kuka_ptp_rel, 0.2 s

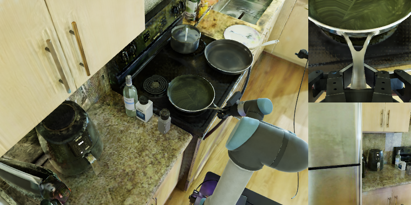R joints -253 -69 116 -149 -51 -72, 439 -451 121, 65 3 -76, 5 -100 0, 8. Camera 119 386 1273, 43 -43 -79, -71 -70 0

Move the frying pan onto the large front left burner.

PTP_REL {A1 -0.01, A2 0.50, A3 0.28, A4 -0.77, A5 0.01, A6 -0.01}
GRIP(0.4)
